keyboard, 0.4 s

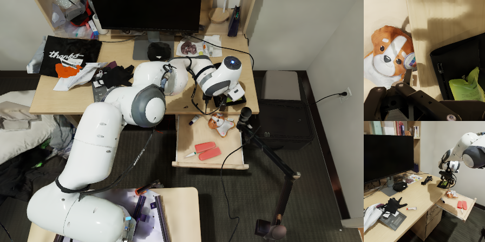R 204 1040 635, 3 100 9, 12 -9 99, 88. Camera 1080, 0 89 45, 100 0 0

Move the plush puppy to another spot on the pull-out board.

> a3 f10 s41 i5 e15 l2
